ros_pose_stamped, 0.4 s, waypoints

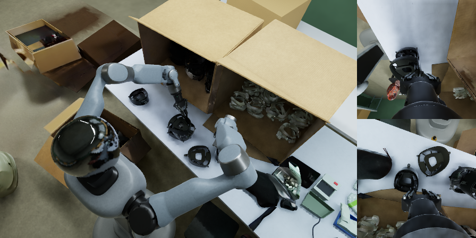R 580 -196 86, 23 8 -97, -15 99 4, 24. L 574 57 110, -14 -56 -82, 97 -23 -1, 10. Camera -16 -362 1276, 40 33 -85, 63 -78 0
right_pose: {position: {x: 0.5799, y: -0.1964, z: 0.0864}, orientation: {x: -0.072, y: 0.990, z: 0.030, w: 0.119}}
right_gripper: {position: 0.0241}
left_pose: {position: {x: 0.5739, y: 0.0567, z: 0.1104}, orientation: {x: 0.747, y: 0.592, z: -0.241, w: 0.185}}
left_gripper: {position: 0.0102}

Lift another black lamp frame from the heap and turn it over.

right_pose: {position: {x: 0.5798, y: -0.1964, z: 0.0864}, orientation: {x: -0.072, y: 0.990, z: 0.030, w: 0.119}}
right_gripper: {position: 0.0247}
left_pose: {position: {x: 0.5735, y: 0.0572, z: 0.1092}, orientation: {x: 0.747, y: 0.592, z: -0.242, w: 0.185}}
left_gripper: {position: 0.0232}
